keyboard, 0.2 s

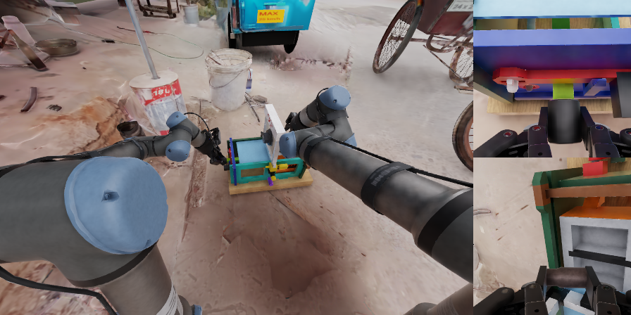R 215 512 594, -23 85 47, 0 48 -88, 39. L -85 630 539, 52 86 6, 11 0 -99, 31. Camera 750, -2 75 66, 100 3 0

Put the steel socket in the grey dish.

R> a21 f21 s4 k2 q3 l1 x39 L> x31
